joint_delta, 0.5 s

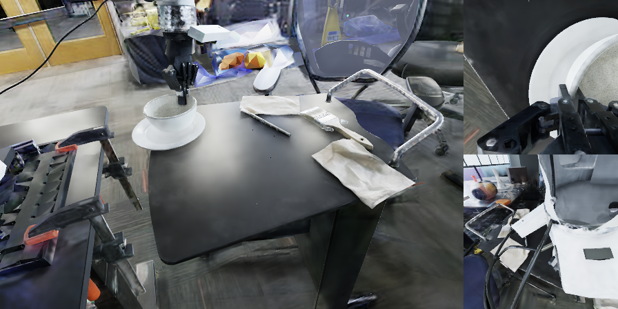R joints -7 40 38 -127 -45 138 -74, 387 253 63, -15 -17 -97, -65 -73 23, 8. Camera 334 -423 388, 19 76 -62, 95 -30 -9

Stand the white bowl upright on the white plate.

R513514484504487521516492
